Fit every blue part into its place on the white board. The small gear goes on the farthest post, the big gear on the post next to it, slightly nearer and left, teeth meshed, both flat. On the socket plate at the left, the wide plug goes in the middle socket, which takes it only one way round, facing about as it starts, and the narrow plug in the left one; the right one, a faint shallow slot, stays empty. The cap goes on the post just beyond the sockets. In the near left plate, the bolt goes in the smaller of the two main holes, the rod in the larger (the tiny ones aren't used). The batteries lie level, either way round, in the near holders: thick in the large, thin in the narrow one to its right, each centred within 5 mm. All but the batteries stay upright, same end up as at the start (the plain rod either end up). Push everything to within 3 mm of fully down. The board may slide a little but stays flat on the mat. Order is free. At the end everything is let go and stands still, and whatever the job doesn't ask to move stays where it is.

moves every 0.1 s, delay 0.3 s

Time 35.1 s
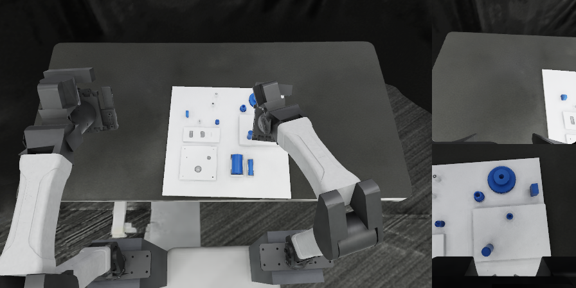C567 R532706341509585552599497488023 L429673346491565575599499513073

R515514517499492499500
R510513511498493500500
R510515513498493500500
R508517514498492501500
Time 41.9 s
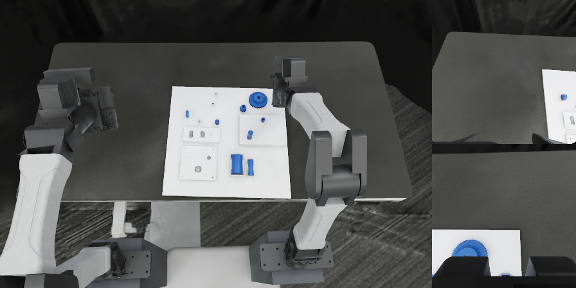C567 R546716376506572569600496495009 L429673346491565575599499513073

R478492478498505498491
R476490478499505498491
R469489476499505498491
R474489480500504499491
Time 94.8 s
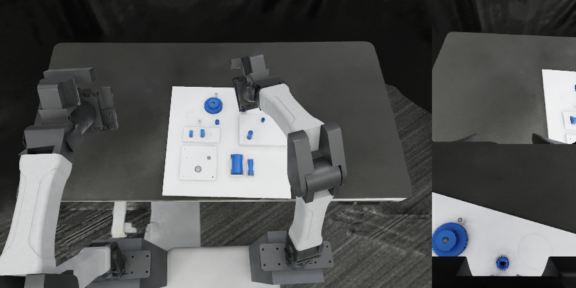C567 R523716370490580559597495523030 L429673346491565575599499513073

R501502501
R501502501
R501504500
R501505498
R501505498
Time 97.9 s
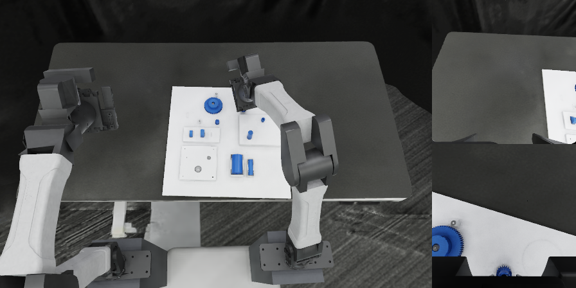C567 R521723373491583555597495524030 L429673346491565575599499513073

hold
hold
hold
R500500500499501500470
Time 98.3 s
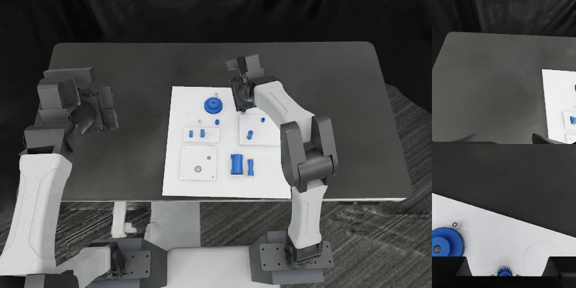C567 R521723373490582556597495525030 L429673346491565575599499513073

R500500500499501500470
R500501499499500500483
R501502497499500500488
R501502497499500500488
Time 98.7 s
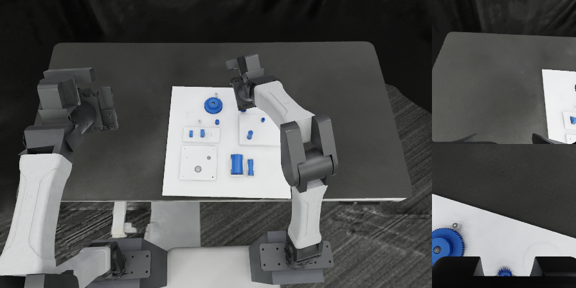C567 R521723374490582556597495524014 L429673346491565575599499513073

R501502497499501500488
R501478496
R501453496499500500490
R488453503502497501490
R474461511506494502490
R466479511506493503490
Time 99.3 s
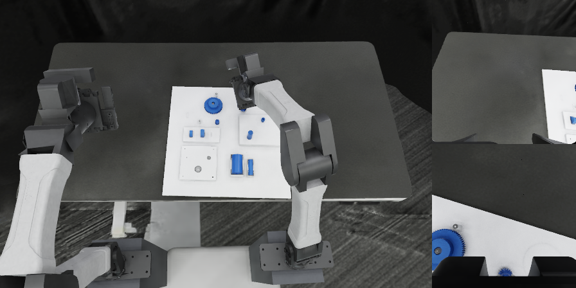C567 R521721374491583555597495525012 L429673346491565575599499513073

R465494509504492502490
R470503510503493501490
R477508510502494501490
R482505511503495501490
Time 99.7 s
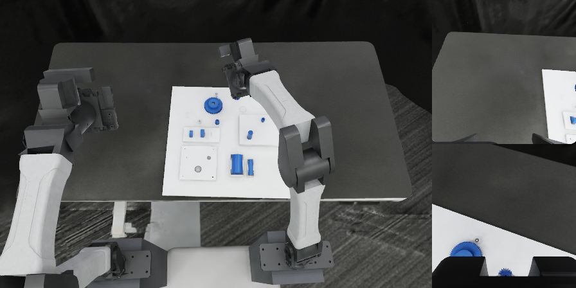C567 R513711378486579560596495529012 L429673346491565575599499513073

R487498511504497502490
R488495512505498502490
R488496511504498502490
R488499511504499502490
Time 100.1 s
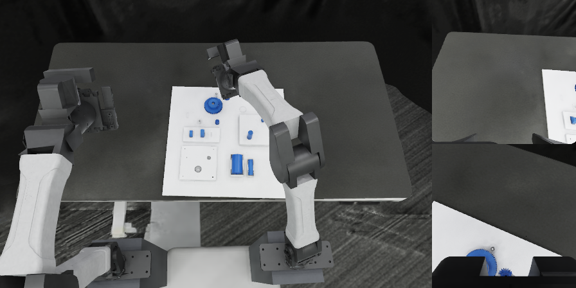C567 R507714379483579559594495534012 L429673346491565575599499513073

R488502510503499501490
R489503508
R489501509
R491499508
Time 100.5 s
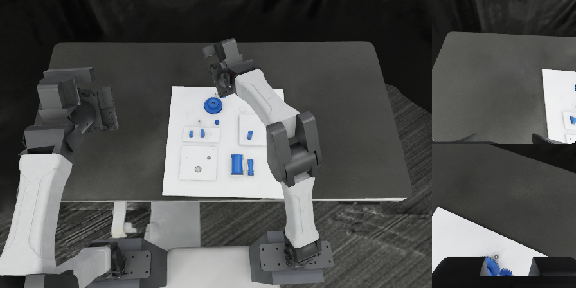C567 R504714381482578560593495535012 L429673346491565575599499513073

R494497508
R497497507
R498497506
R498497506
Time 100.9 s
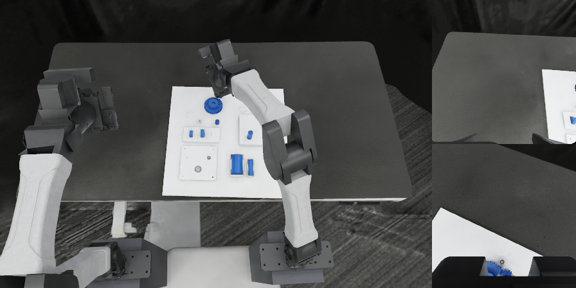C567 R502716382481578560593495537012 L429673346491565575599499513073

R498497506
R498497506
R498497505
R499498504
R500499502
hold
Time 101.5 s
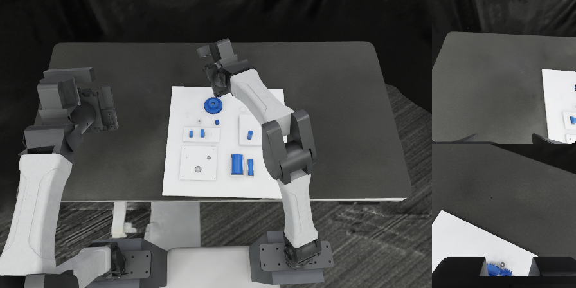C567 R501716383480577561593495537012 L429673346491565575599499513073

hold
hold
hold
R498502500
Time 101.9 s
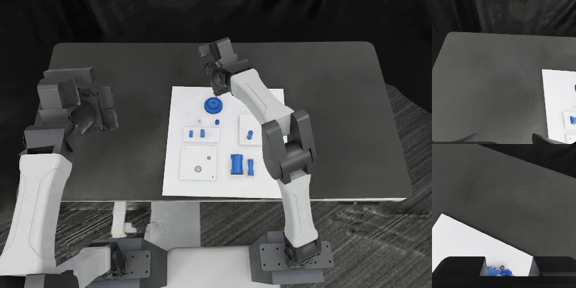C567 R501715384480576562593495536012 L429673346491565575599499513073

R496503502
R495504503500499500490
R496505502
R497505500
R498504500499499500490
R498504500
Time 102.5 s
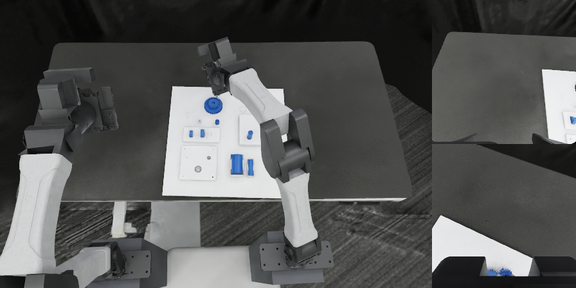C567 R500716384480576562593495536012 L429673346491565575599499513073

R499503499
R499502498
hold
hold
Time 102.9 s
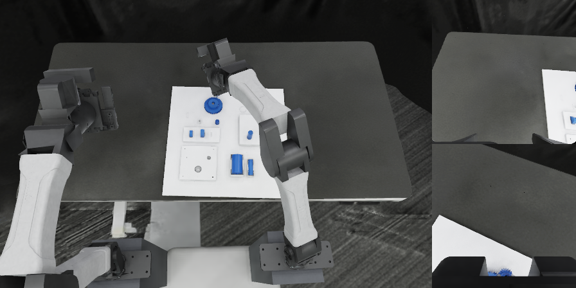C567 R500718385480576561593495536012 L429673346491565575599499513073

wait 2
R499501499
hold
R500502499
R500503499
R500504500
R500505500
R499507501499500499490
R499508501
R499507501
R500504500
R501503500
R502502500
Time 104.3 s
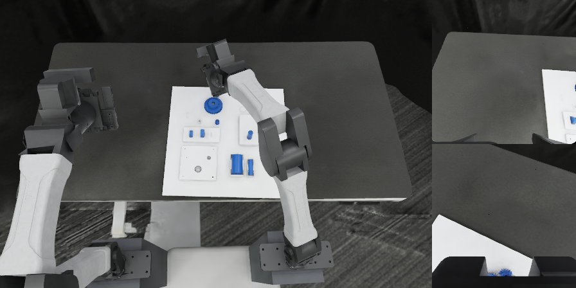C567 R499719385480577561593495536012 L429673346491565575599499513073

R501502500
hold
hold
R502500499
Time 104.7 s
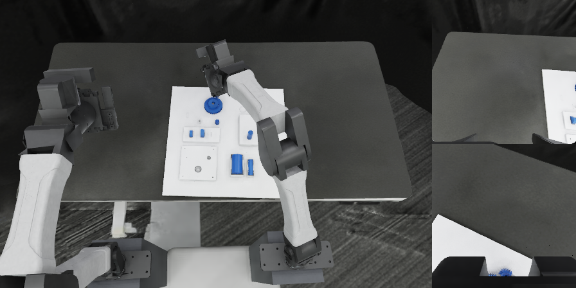C567 R499720385480577561593495536012 L429673346491565575599499513073

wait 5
R501503500
R500506500
R500508500499500500490
R500510500
R500513500498500499490
R499513500
R500511500
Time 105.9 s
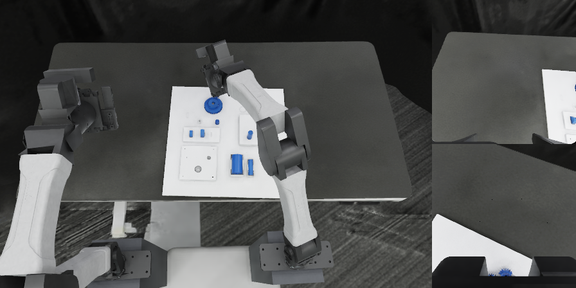C567 R499720385481577560593495536012 L429673346491565575599499513073

R500507499
R500504499
R500504499
R500504499
